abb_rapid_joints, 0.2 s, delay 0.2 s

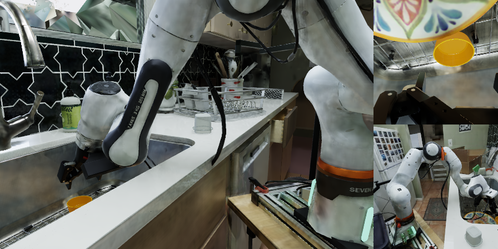R joints 1 41 -30 -115 -4 176 48, 367 596 130, 45 23 -86, -46 89 0, 88. Camera -414 515 459, 93 -30 -20, -30 -95 0
MoveAbsJ [0.8,41.4,-30.4,-115.3,-3.7,176.5,47.7], vmax, fine, tool0;
g_MoveTo 87.7;

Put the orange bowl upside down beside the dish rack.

MoveAbsJ [-0.9,45.4,-29.0,-112.3,-3.3,177.6,48.2], vmax, fine, tool0;
g_MoveTo 87.4;
